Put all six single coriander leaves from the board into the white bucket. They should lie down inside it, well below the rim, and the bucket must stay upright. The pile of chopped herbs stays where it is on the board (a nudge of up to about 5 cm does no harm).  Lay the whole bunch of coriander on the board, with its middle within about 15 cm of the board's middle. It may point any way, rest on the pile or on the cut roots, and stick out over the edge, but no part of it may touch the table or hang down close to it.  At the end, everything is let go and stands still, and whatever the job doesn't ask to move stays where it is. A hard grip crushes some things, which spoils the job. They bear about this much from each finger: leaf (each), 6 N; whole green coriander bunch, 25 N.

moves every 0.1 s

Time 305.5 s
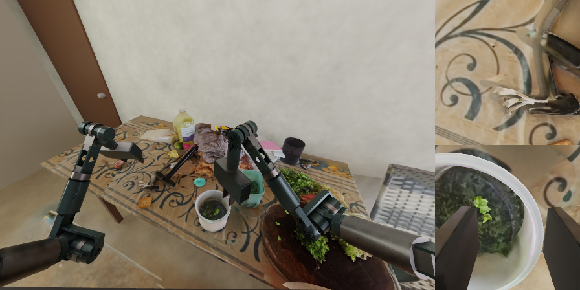C535 R517622340499600500557501418033e575602306 L402619391503588547600500493080e392616299 E500536

hold
hold
hold
R507504501500502501500e506505499
R525516502499506502500e522517495
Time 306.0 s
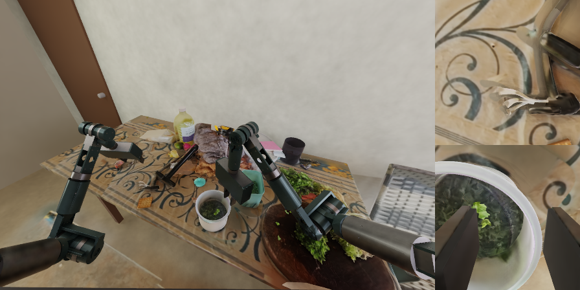C535 R520624341499600500555501416033e579604305 L402619391503588547600500493080e392616299 E500536

R547529501498511502500e541530488
R565539497498515502500e556538479
R576542490499516501500e565539470
R580539483499515499500e567533464
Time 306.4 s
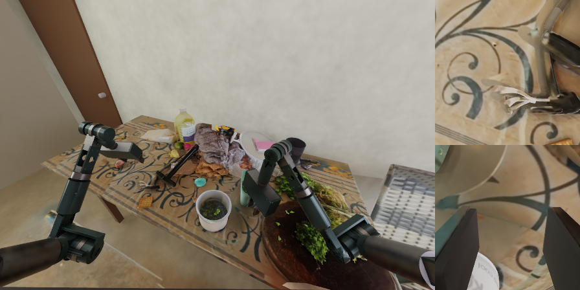C535 R548639338496600499536501407033e602618296 L402619391503588547600500493080e392616299 E500536

R573532478500512497500e561524464
R559524479501509496500e549516468
R536514485501505497500e530508479
R514505493e512502492
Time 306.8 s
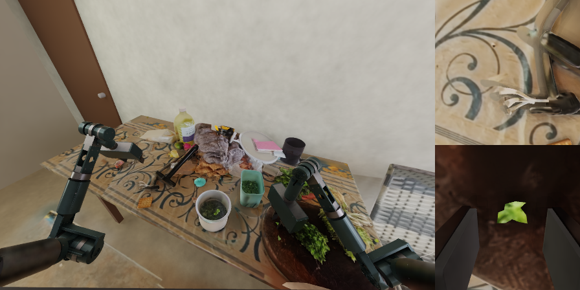C535 R569648331500600500525500403033e620625285 L402619391503588547600500493080e392616299 E500536

R503502499
hold
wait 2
R500501500
R500502501500501499500
